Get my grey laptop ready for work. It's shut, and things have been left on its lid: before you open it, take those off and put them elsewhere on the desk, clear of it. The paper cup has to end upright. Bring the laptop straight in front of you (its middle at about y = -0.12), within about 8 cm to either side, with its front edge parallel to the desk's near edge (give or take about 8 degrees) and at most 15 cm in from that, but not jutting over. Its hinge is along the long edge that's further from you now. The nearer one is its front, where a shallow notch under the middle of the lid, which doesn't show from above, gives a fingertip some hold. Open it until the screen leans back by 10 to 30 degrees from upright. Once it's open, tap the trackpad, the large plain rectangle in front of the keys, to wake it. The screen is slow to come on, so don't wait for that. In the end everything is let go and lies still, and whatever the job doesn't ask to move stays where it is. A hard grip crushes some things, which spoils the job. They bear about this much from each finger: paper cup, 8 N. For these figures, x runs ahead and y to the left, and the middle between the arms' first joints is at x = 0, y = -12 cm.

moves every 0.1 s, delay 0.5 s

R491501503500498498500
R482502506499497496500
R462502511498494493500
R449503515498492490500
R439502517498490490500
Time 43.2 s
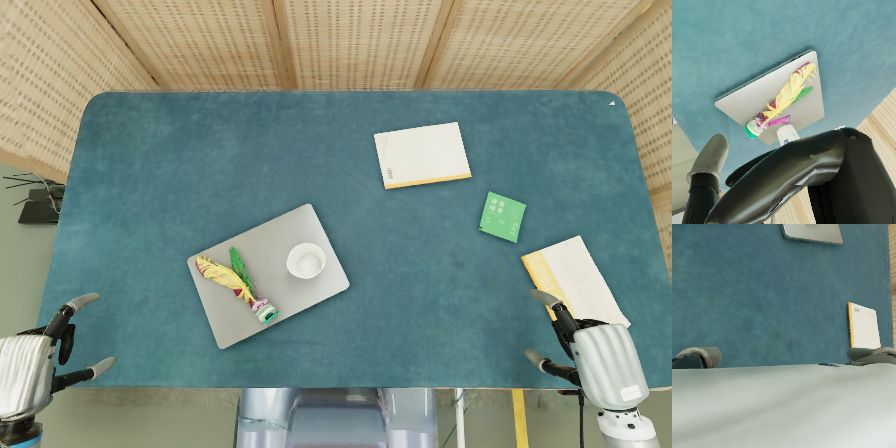C576 R579636242443573539489447584099e616570169 L402634239555574540485462591096e383568165

R439504517497490489500
R438504517497490489495
R437503517496490490495
R436503516496490490500
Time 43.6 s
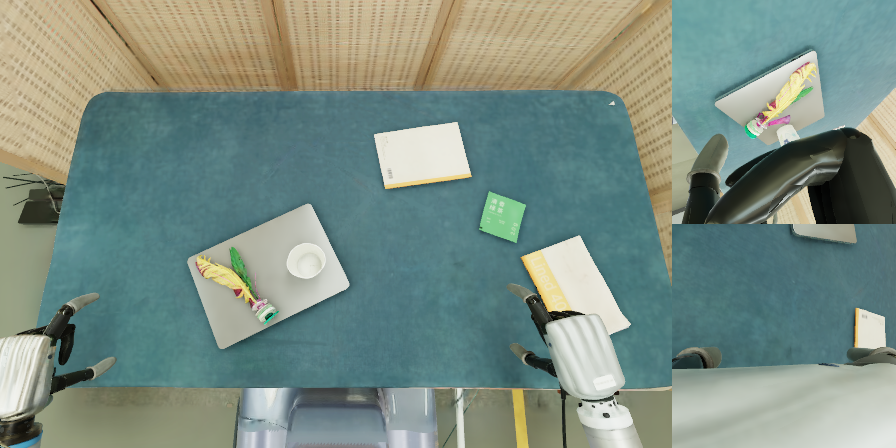C576 R569637245450579534478450584099e615571174 L402634239555574540485462591096e383568165

R436503516497490489500
R436504516496489490500
R436504516496489490500
R438504516497490488500
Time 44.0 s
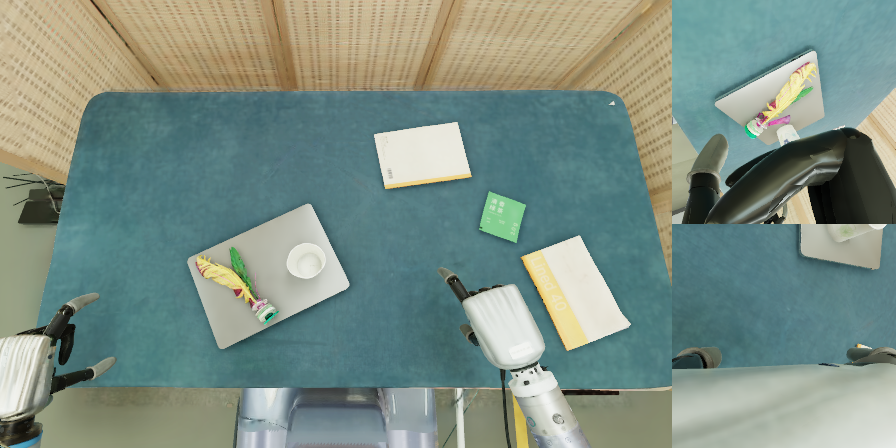C576 R545639253462589526458459581098e610574187 L402634239555574540485462591096e383568165

R438504515497490488500
R439504516497491489500
R441505516497491489500
R451511512497491489500
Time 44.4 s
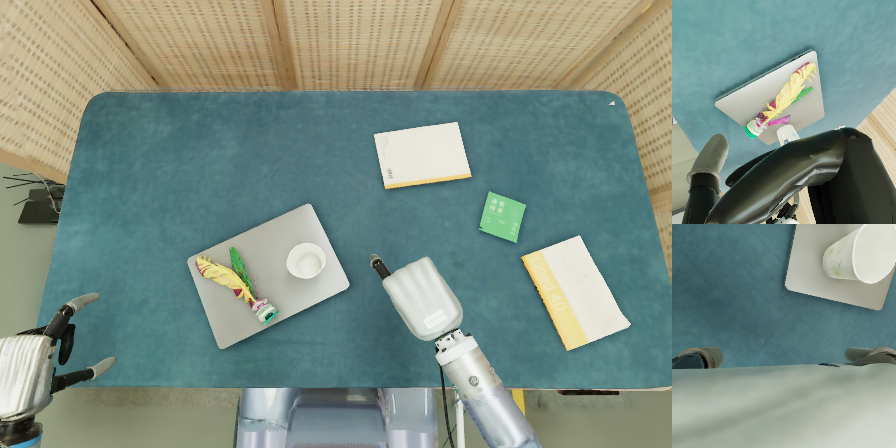C576 R521641260476596517440472575097e597576204 L402634239555574540485462591096e383568165

R461515509498492490500
R479517505498494492500
R490516500498495494500
R498510500499498497500
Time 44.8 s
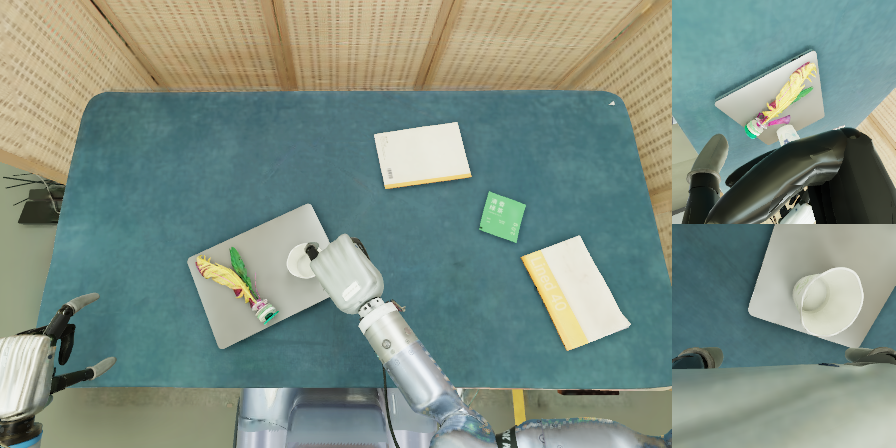C576 R497643268492599511426487566097e575572220 L402634239555574540485462591096e383568165

R499503499
hold
hold
hold
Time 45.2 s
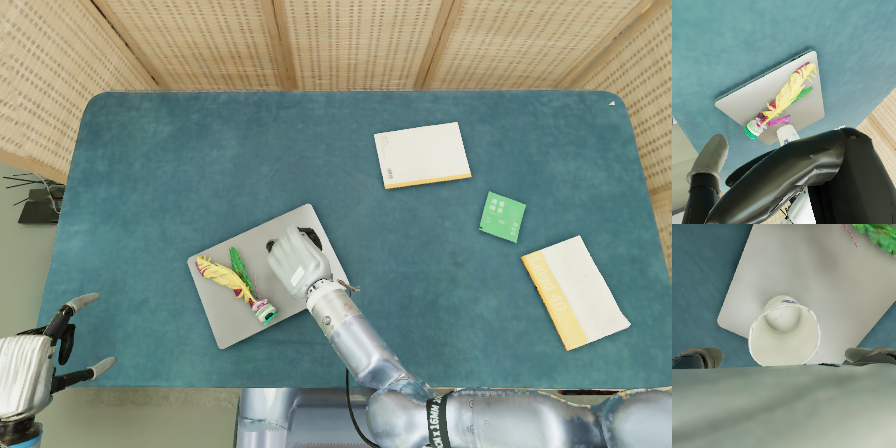C576 R484648271504600509419498558097e560568224 L402634239555574540485462591096e383568165

R500509499500500500495
R500517499500500500495
R501520499500500499494
R500517499500500499494
R500510499500500500494
R500504499500500500494
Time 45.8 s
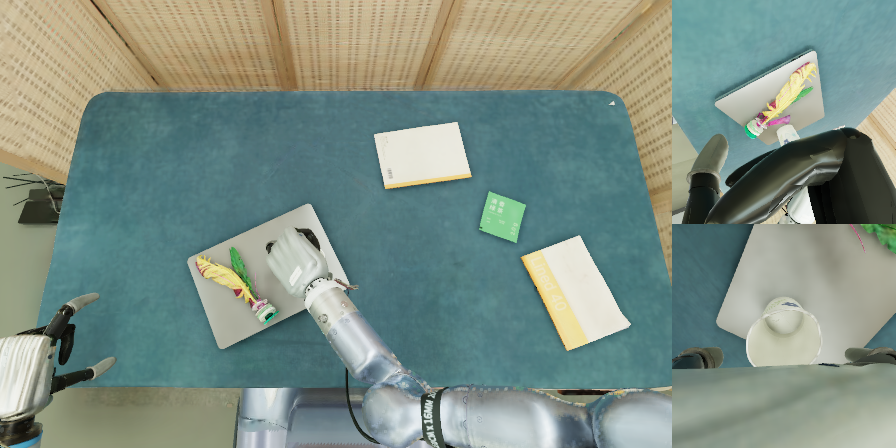C576 R483650271505600508418500557095e558569224 L402634239555574540485462591096e383568165

R500501500500500500494
R500501500500500500494
R500501500500500500494
R500501500500500500494
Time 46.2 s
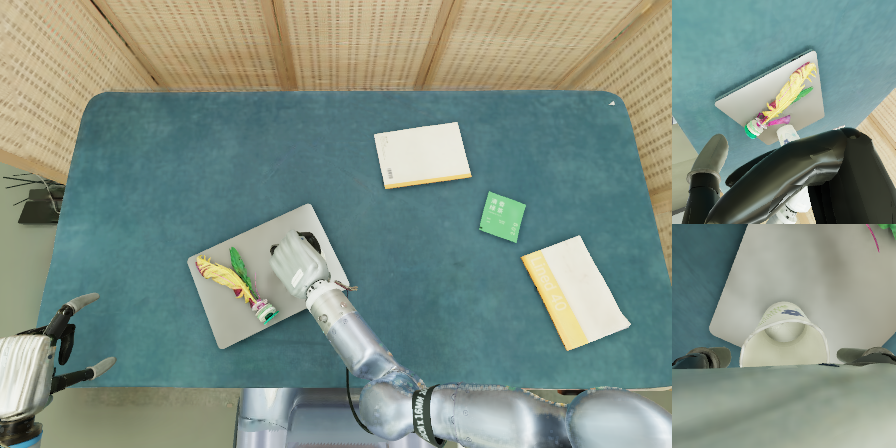C576 R483657271506599509418500558086e557573223 L402634239555574540485462591096e383568165

R500496500500500500494
R500491500500500500494
R500488501500500500495
R500489502
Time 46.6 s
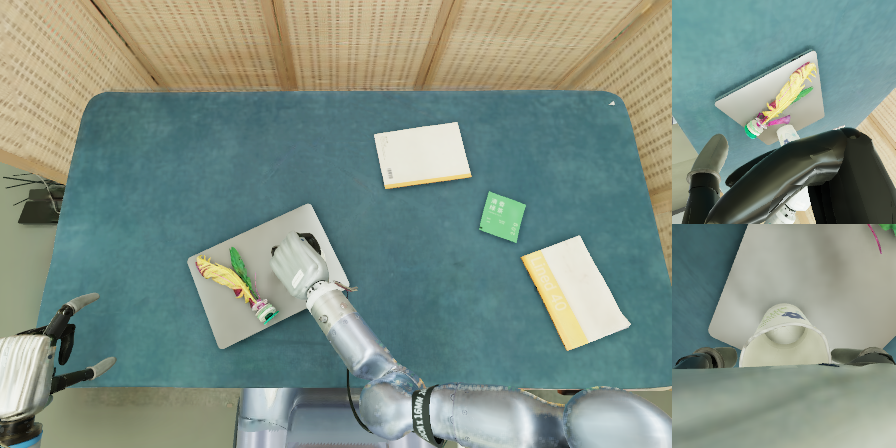C576 R483657271506599509418500558077e557574223 L402634239555574540485462591096e383568165

R500493502
R499496502
R499498501
R499498501
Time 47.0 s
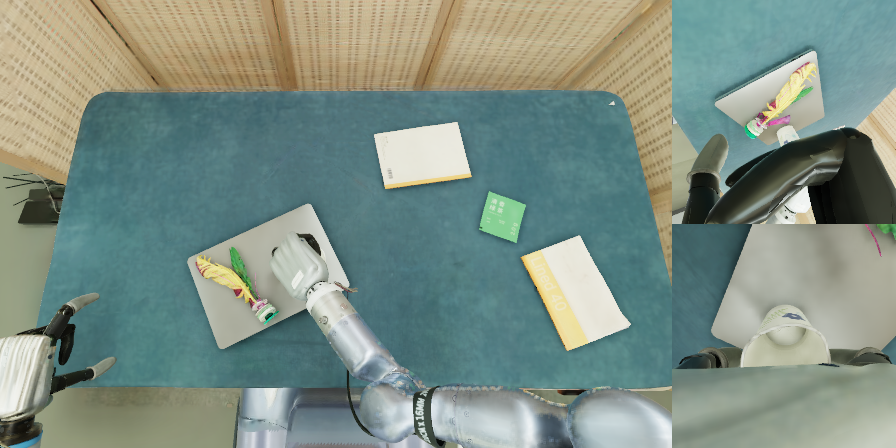C576 R483656270506599508418500557067e557573223 L402634239555574540485462591096e383568165

R500498501
R500498501
hold
hold
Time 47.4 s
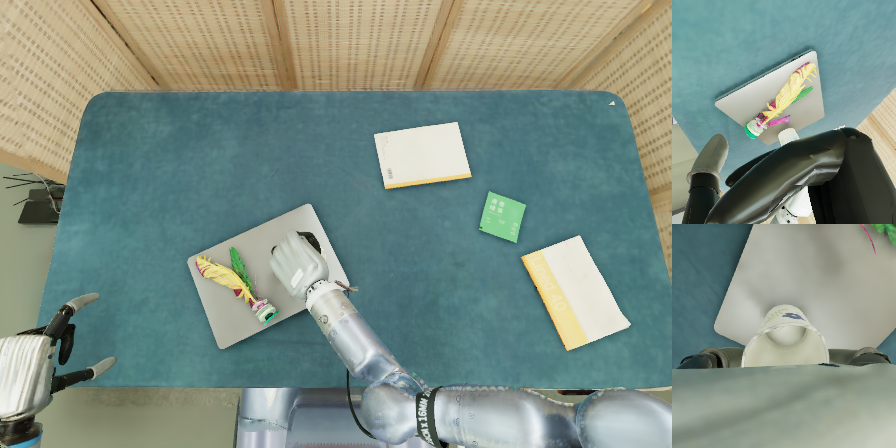C576 R483654271506600508418500558066e558571224 L402634239555574540485462591096e383568165

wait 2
R510500500 L508503501500503503500
R520500499 L516505502499506506500
R538501499 L533510504499512511495
R549501498 L545514505498516515495
R556502499 L553515505497518516495
R555501498 L552515505498518516500
R555501498 L552516505498519516495
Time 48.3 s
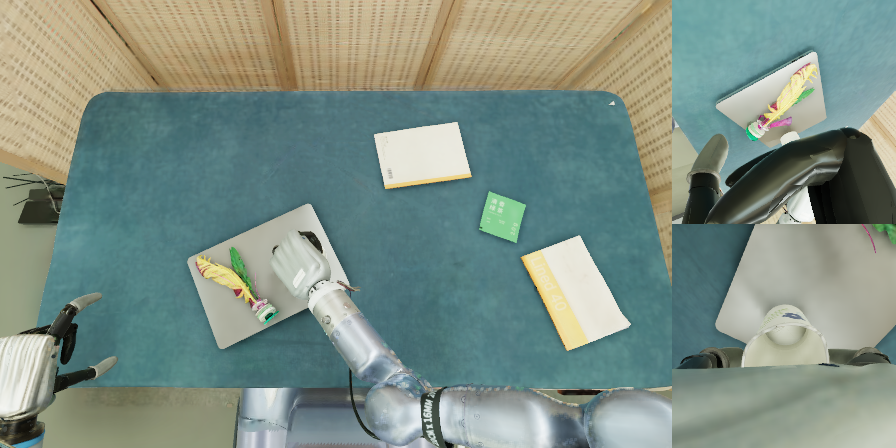C576 R485653271505600508418500557066e561570224 L404634239553576538488462592096e383569166

R555501498 L553516505497519517500
R556502497 L553515505497519517495
R556502497 L552516505497518517500
R555501497 L550519505497517516495
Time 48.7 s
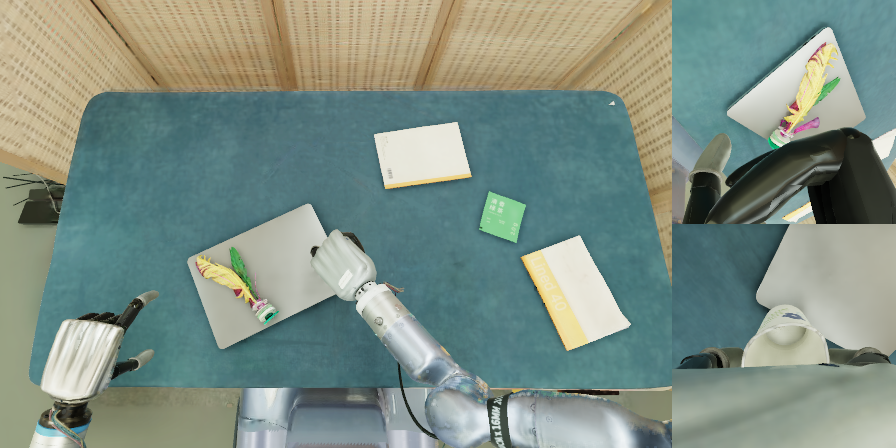C576 R504653270505600508418499558066e577568220 L421640242541588526517465592091e384570173

R556501499 L551520505497517515500
R552501499 L538521504497516514500
R548501499 L527521502497514513500
R534501499 L511518502499510511500
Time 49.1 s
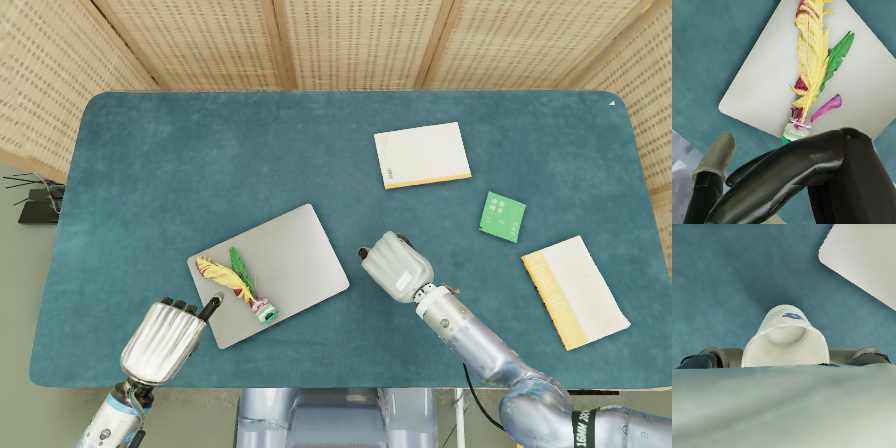C576 R526653269505600508418499558066e594565211 L442646244521597515549476584084e386570184

R525501500501499497500 L506512500499507506500
R511501500 L501506500499503503500
R506502500 L502502499
R502502499
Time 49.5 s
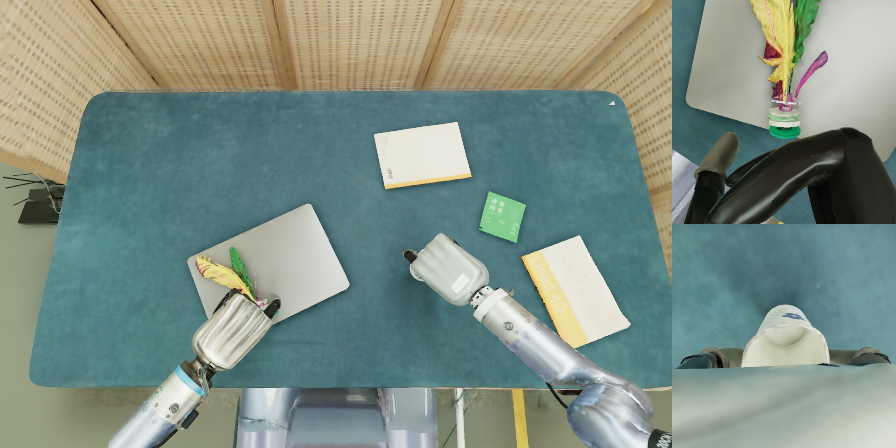C576 R546653268504600507419499558066e606562200 L459654246502600509571492570080e392572196

R502502499
R502502499
R501502499
hold
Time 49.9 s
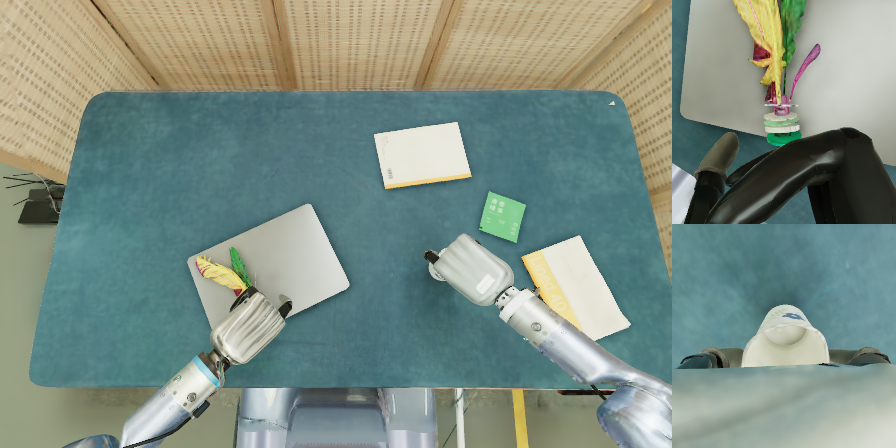C576 R554653268506599508418500557065e608560197 L461658246494599508577499564080e395571201

R500507500
R500513500
R499516499
R499516499
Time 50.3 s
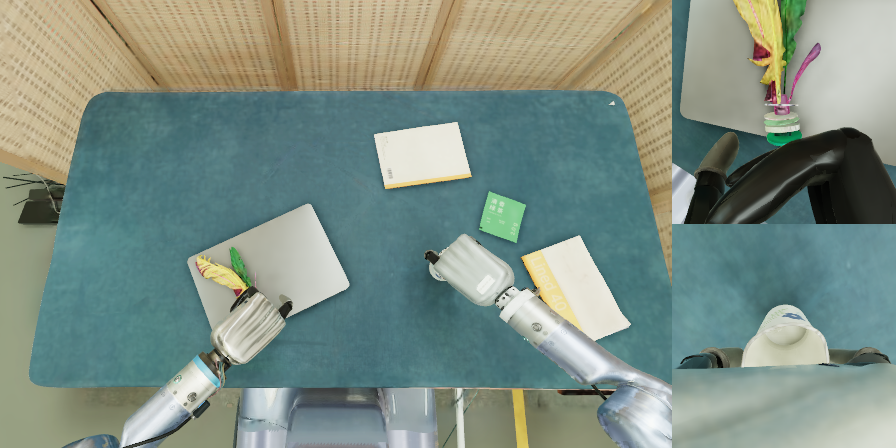C576 R554653268506599508418500557065e608560197 L461658246494599508577499564080e395571201

R499513499
R499509499
R499504500500500501529
R499502500500500500529
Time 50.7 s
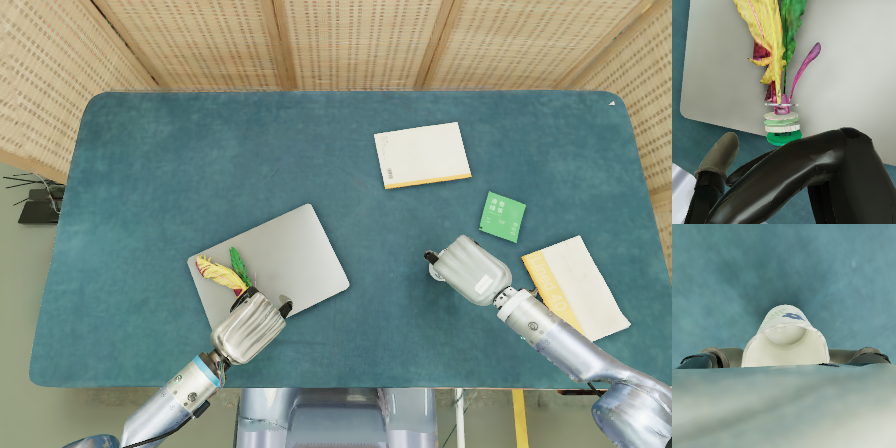C576 R555656268506599508418500558065e608563198 L461658246494600508577499564080e395571201

R499501500500500500514
R498500499500500501505
hold
hold
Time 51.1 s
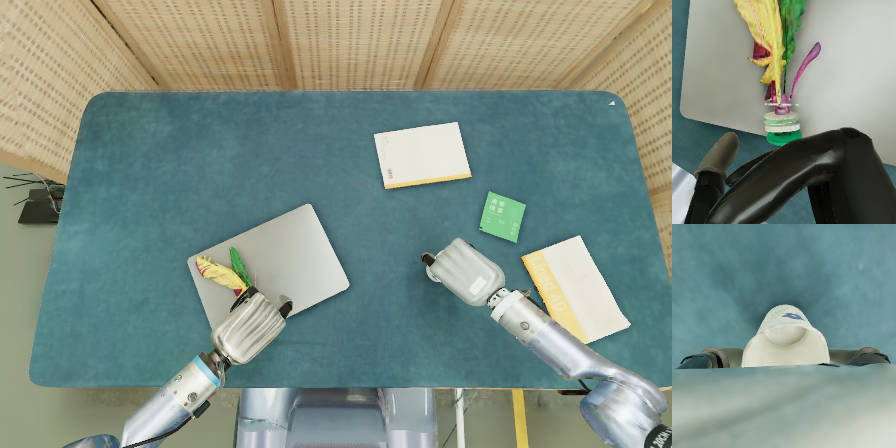C576 R555661268506599508418500558069e606566198 L461659246494600508577499564080e395571201

hold
L500507500500500500494
L500515500500500500494
L499521499500500500489
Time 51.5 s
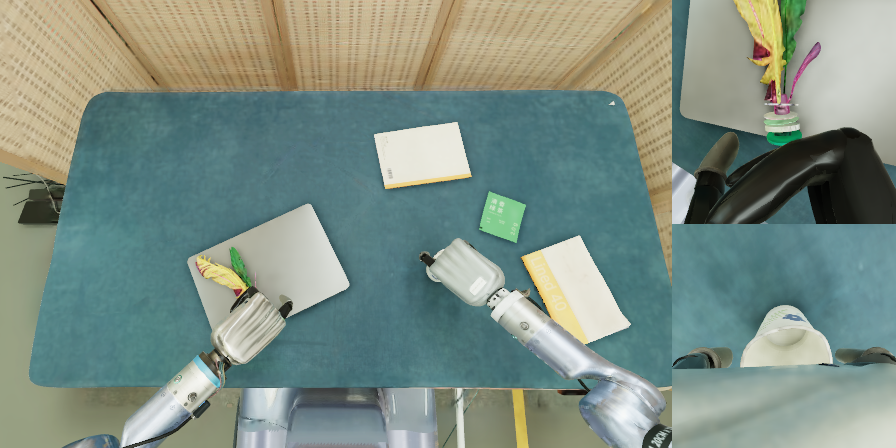C576 R555661268506599508418500558085e606567198 L461659246494600508577499564080e395572201

L499523499500500500491
L500519499501500500493
L500514499
L500507499500500500488
L499502500500500500488
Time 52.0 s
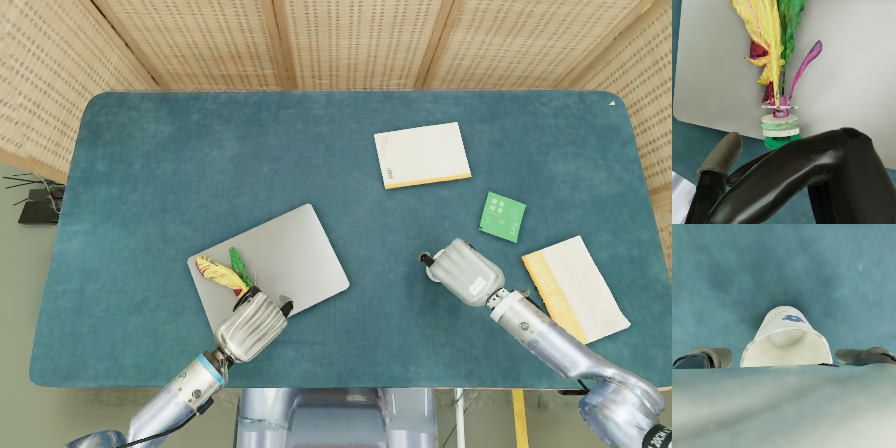C576 R555661268506599508418500557085e606567198 L461663246494600508577499564071e396575201

L499501500500500500488
L499501500500500500488
L499500500500500500488
L499500500500500500491
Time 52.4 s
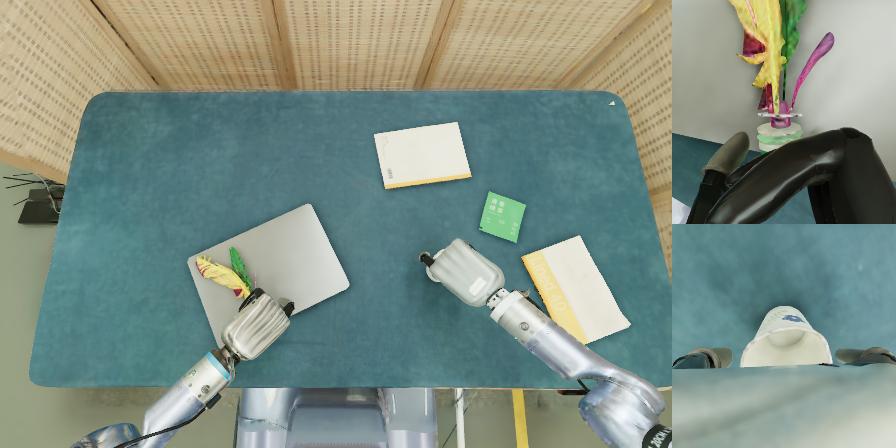C576 R555661268506599508418500557085e606567198 L461669246494600508577499564056e398581200

L499500500500500500494
L499501500500500500494
L499492500500500501504
L500484500
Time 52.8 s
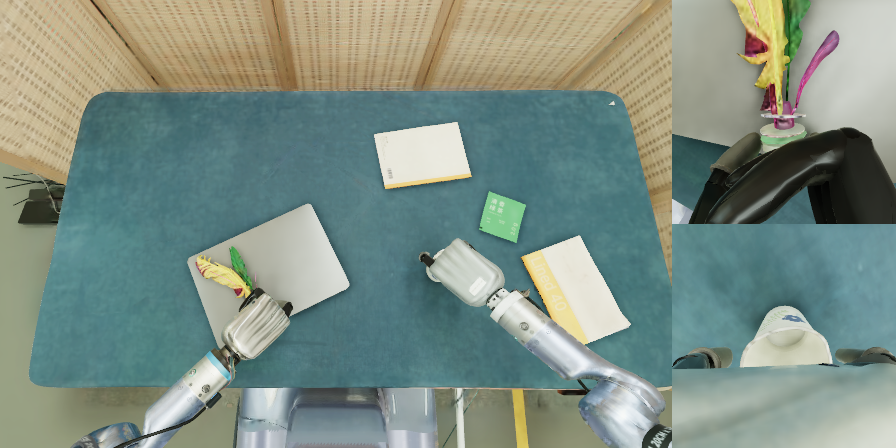C576 R555661268506599508418500557085e606567198 L461670246495600508577499564039e399581200

L500482501
L499485501
L499492501
L500498501
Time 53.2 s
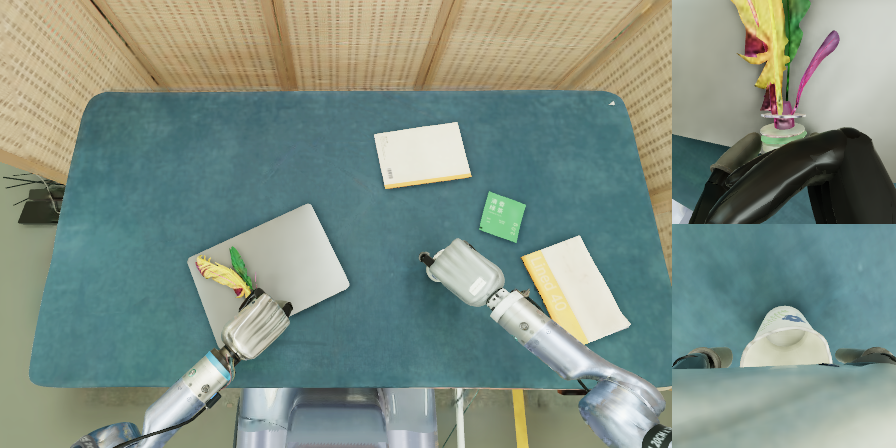C576 R555661268506599508418500557085e606567198 L461669246494600508577499564039e398580200

hold
hold
L491500498
L482500494500499499500
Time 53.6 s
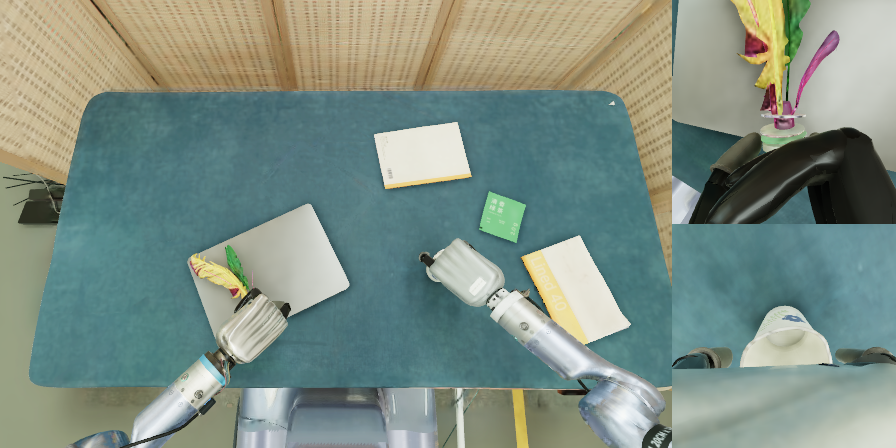C576 R555661268506599508418500557085e606567198 L461663246494600508577500564039e396576200

L466500489501497500500
L457500485501496501500
L451500484501496501500
L451499483501496500500
L451499483501496500500
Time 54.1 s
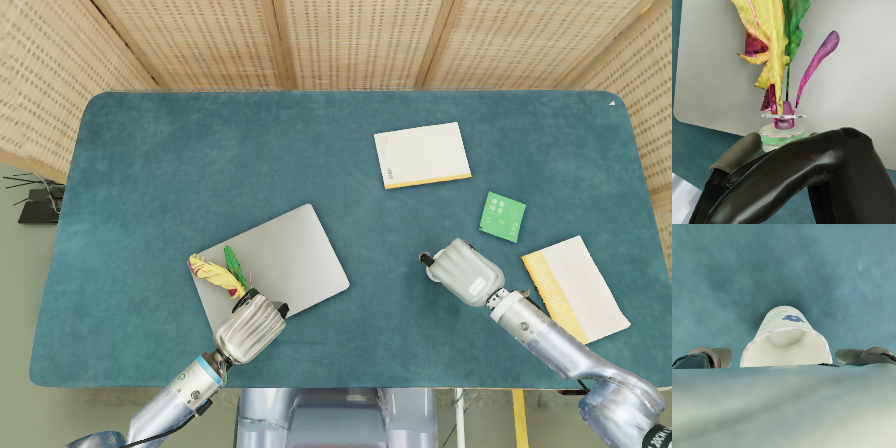C576 R555661268506599508418500557085e606567198 L459663245495600507577499564039e395574199

L452500483500496500500
L452499483500496501500
L453499482501497501500
L459507484501497500500
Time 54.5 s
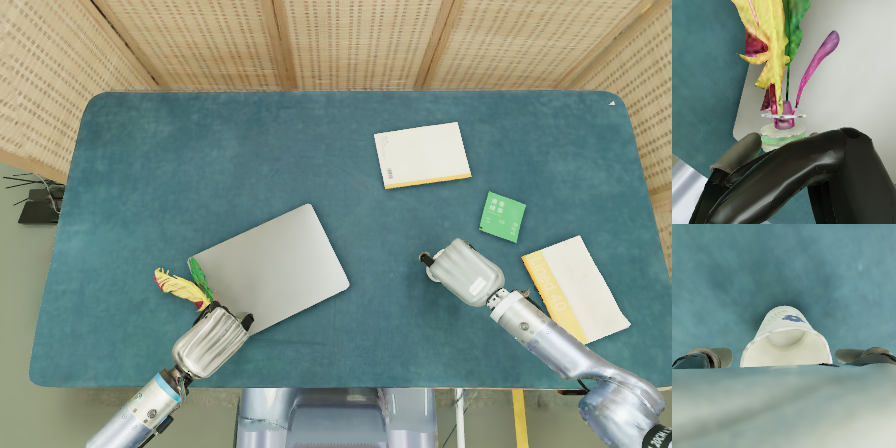C576 R555661268506599508418500557085e606567198 L442663239494600508573499569039e390571192

L466515487500497500500
L484520492
L497523497
L504518499
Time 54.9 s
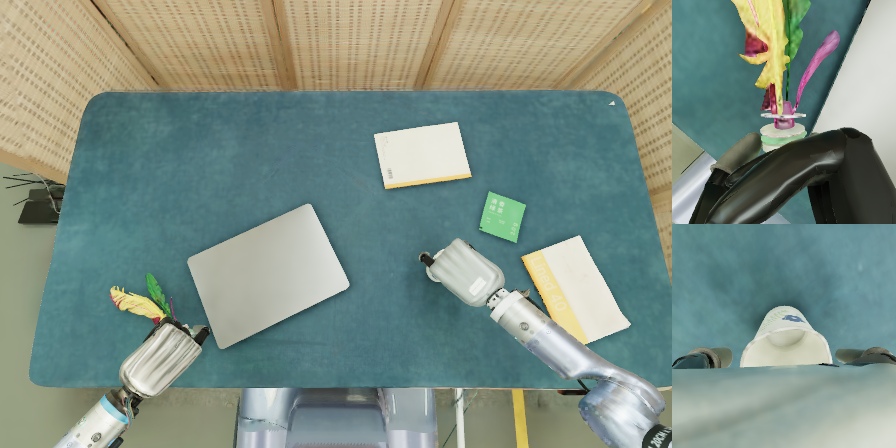C576 R555661268506599508418500557085e606567198 L422663232494600507569499573039e386569185

L502511500
L501504500500500500539
L501501500500500500539
L500501500500500500522
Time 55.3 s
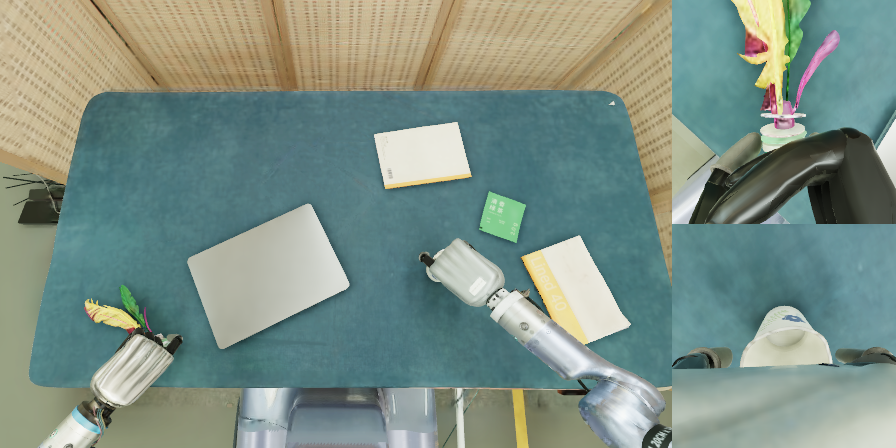C576 R555661268506599508418500557085e606567198 L410670228493599507566499575039e386575180

L500500500500500500506
hold
hold
hold
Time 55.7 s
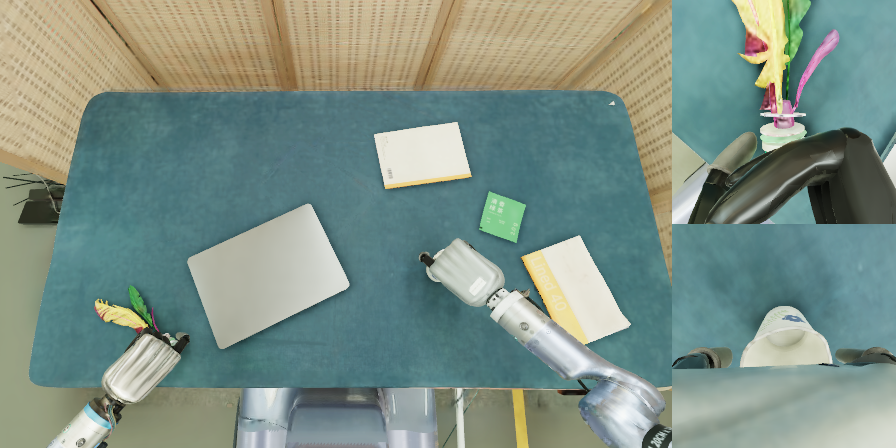C576 R555661268506599508418500557085e606567198 L410674228493600507566499575055e388579179

hold
L500493500
L500486500
L499480501499494498505
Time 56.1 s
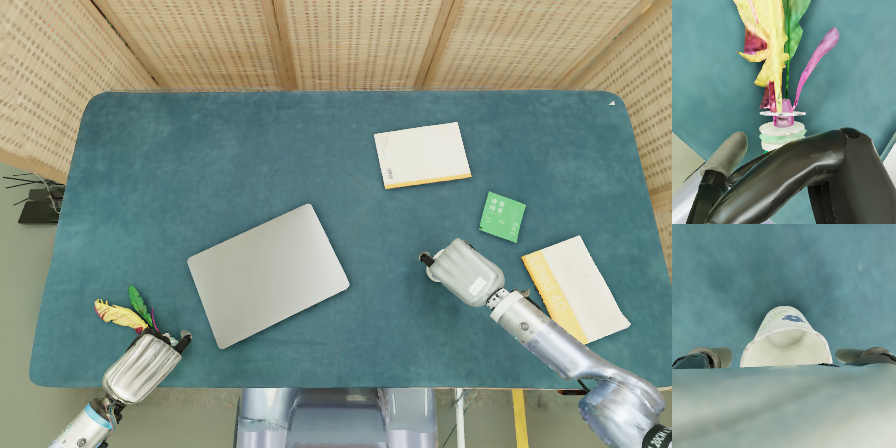C576 R555661268506599508418500557085e606567198 L411674228493600507566499575064e388579179

L499479501497488497505
L500483508495481496505
L501488514493476495505
L503494519493474494506
L503498523493473494505
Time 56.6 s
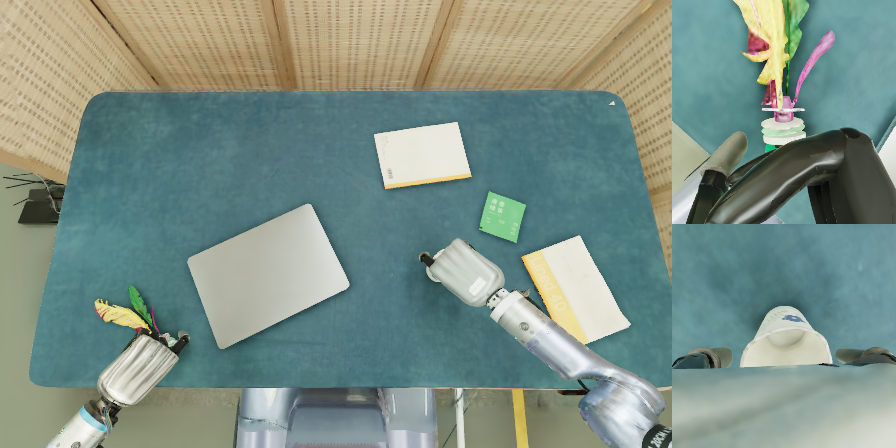C576 R555661268506599508418500557085e606567198 L411670228494600507565499576065e386576179

L506499524493473493505
L508499524492474493505
L508499524492474492506
L508499524493473492505
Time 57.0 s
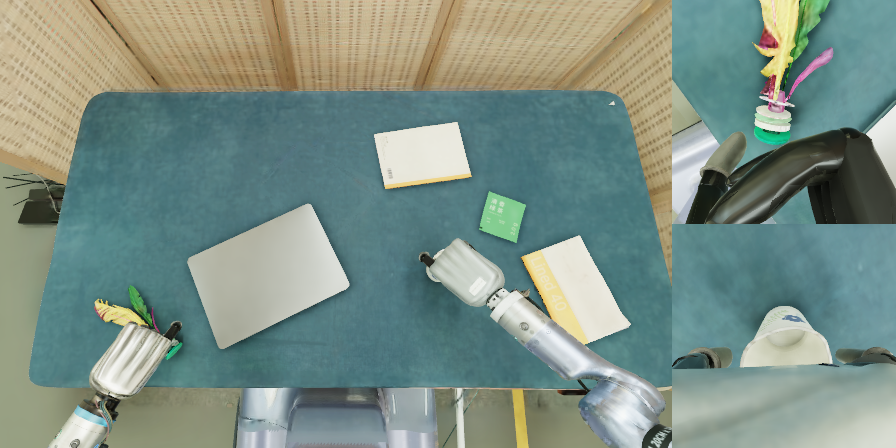C576 R555661268506599508418500557085e606567198 L412663232499600499541502591066e384568179

L507499525493473493506
L509499526493474493505
L509500525493474493506
L508502524493474493505
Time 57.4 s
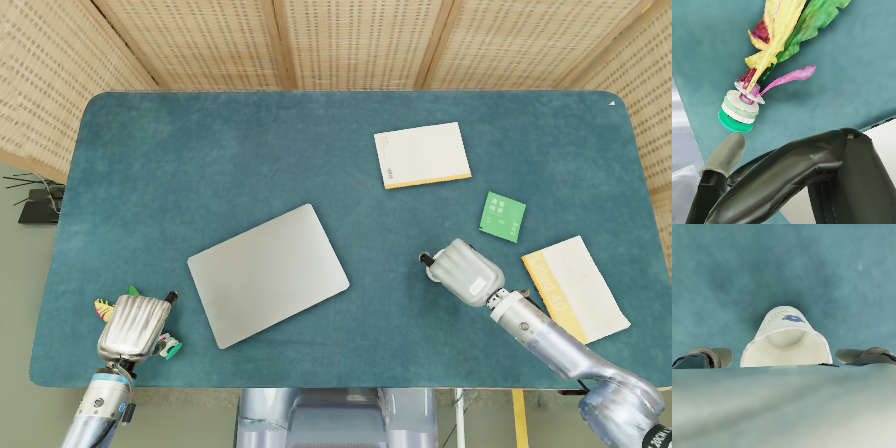C576 R555661268506599508418500557085e606567198 L414662242509599490505509599068e386569184

L507505519493474494505
L507507515493474494505
L506510508493476494505
L505511505494478494505
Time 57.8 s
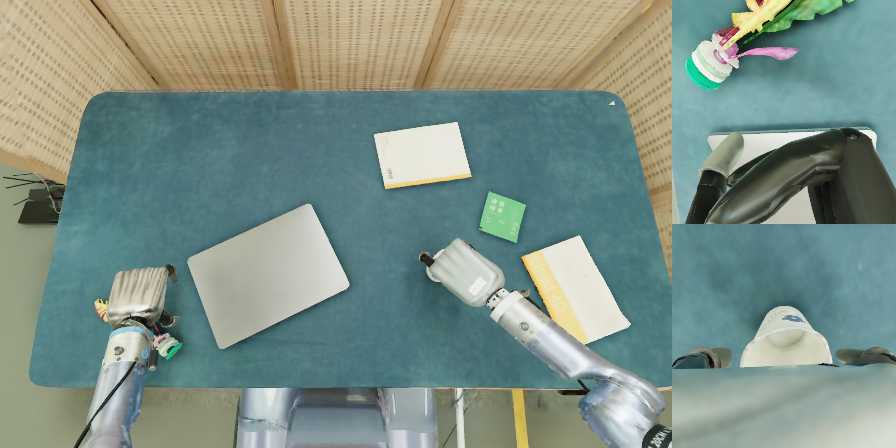C576 R555661268506599508418500557085e606567198 L416662253523596487470520593071e393572196

L504509501495485496505
L503507499497490497500
L502504499498495498500
L501501499
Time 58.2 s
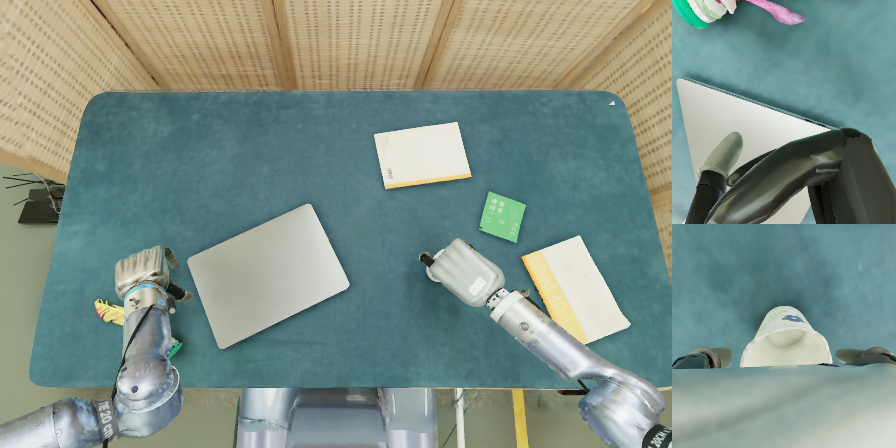C576 R555661268506599508418500557085e606567198 L418664261536593489440532573073e403576208

hold
hold
hold
L502503499
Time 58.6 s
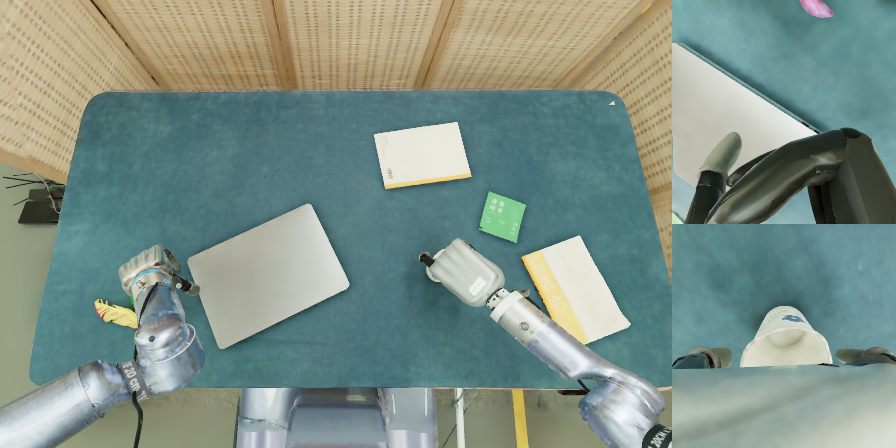C576 R555661268506599508418500557085e606567198 L418667262542590492429539558075e408578212

L503505497
L503506497
L502506497
L501506497
L501506496
L501506496
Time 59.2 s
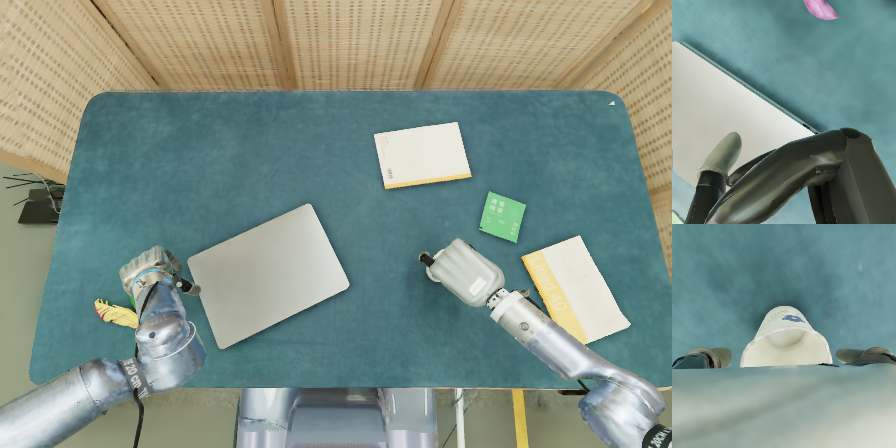C576 R555661268506599508418500557085e606567198 L419667262543590492428540557075e409579212

L501506496
L501506497
L501506497
L501506497
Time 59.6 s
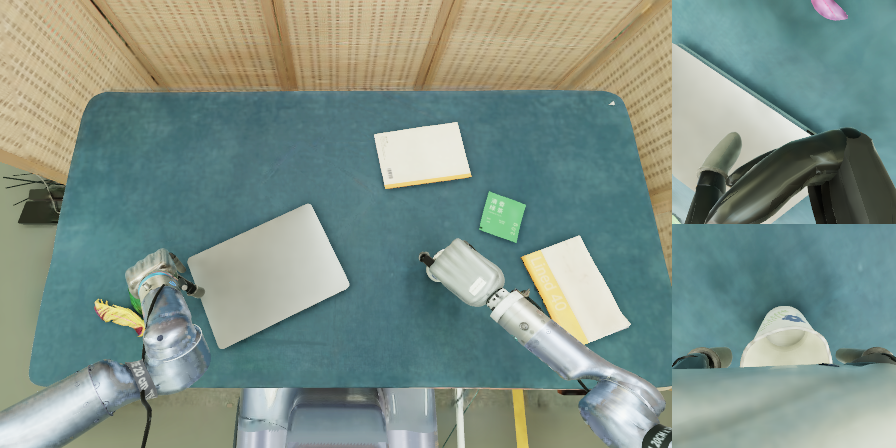C576 R555661268506599508418500557085e606567198 L420669261543590492428540558075e410580212

L501506497
L501506497
L500500500
hold
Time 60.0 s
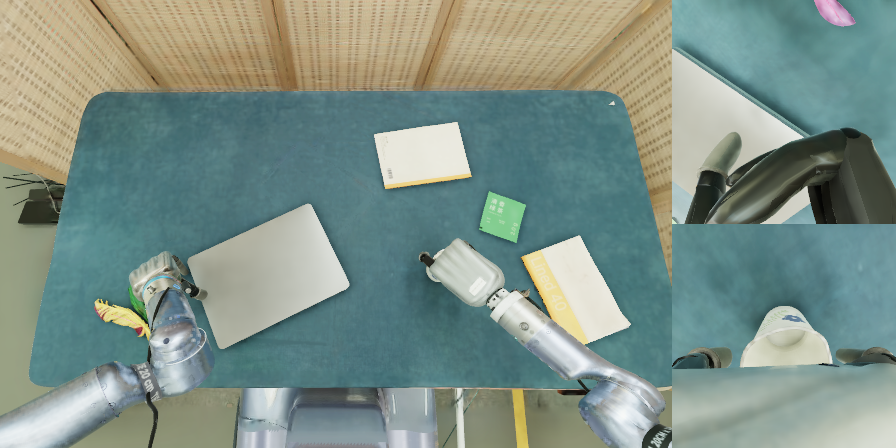C576 R555661268506599508418500557085e606567198 L421672260543590492428540558075e410582211

L500500499
hold
L503499501
L505497503
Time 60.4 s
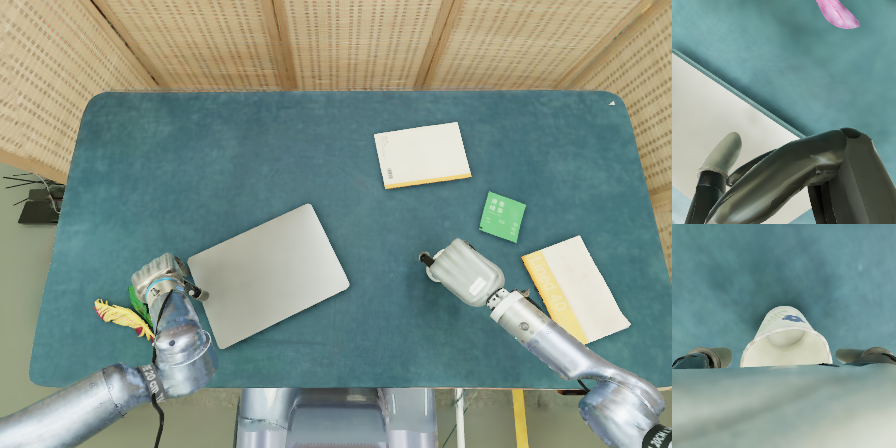C576 R555661268506599508418500557086e606567198 L421672260542590492428539558075e411583211

R500493500 L508498505500500501500
R500485500 L510500505
R495476505497504501500 L516501504
R490472508495507502500 L521501504
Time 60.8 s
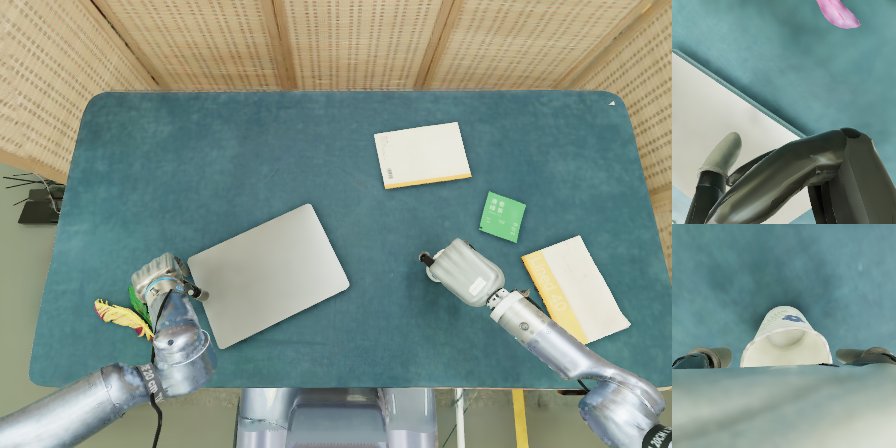C576 R555661268506599508418500557086e606567198 L421672260543590492428540558075e411582211

R467483517492510504500 L528502505
R451498524490513505500 L532502506501501497500
R436505525488514507505 L537502507501502497500
R438507527489514506505 L540502507500502497500
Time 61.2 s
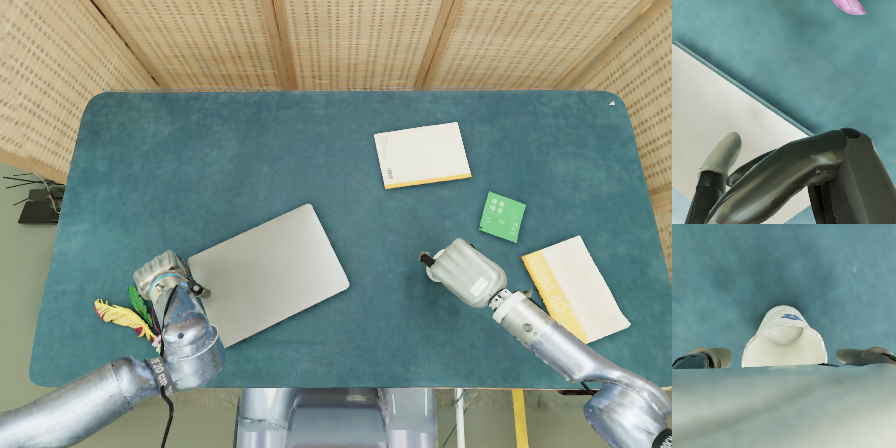C576 R554658268506600508419500558086e606564199 L422672261541591492426538556075e414583213

R442505528490513505505 L542503507500502497500
R444505528491513505500 L542503507500502497500
R446512526490513505500 L542503506500502497500
R449520523489513505500 L542502506499502497500
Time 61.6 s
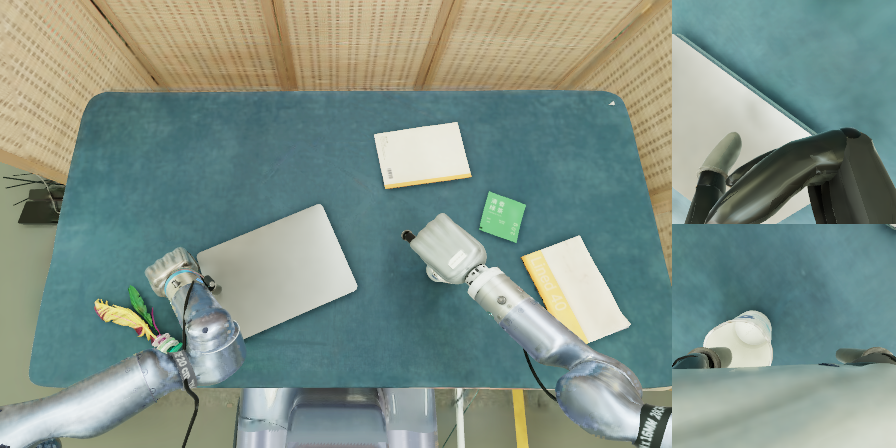C576 R541652276502600497428503569086e598559208 L429671263540592493426536556077e420584216

R465528514491512504505 L541502506499502497500
R479532506493509504505 L541502507500502497500
R492528501494506503500 L535503505500503497500
R496519500496504502500 L530503503500503497500
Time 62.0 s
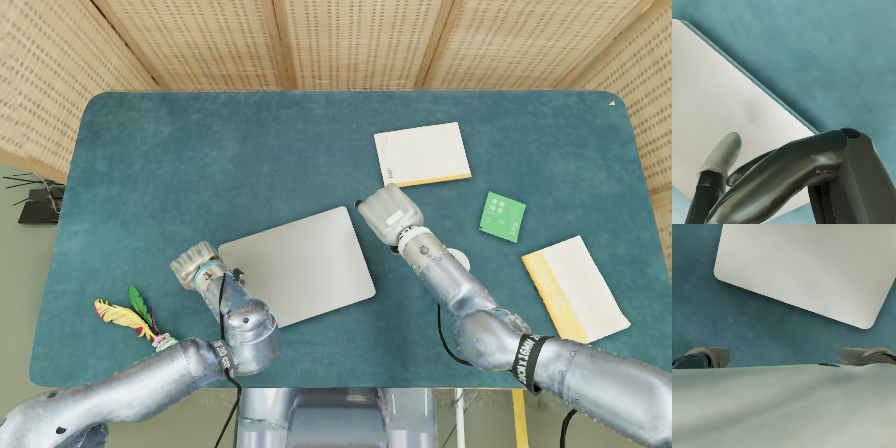C576 R517655288492598483443509581088e570557224 L441671266540592494425536556078e431586219

R498509501 L519503501500502497500
R499503500 L514503499500502497500
L510503499
L510503499499502498500
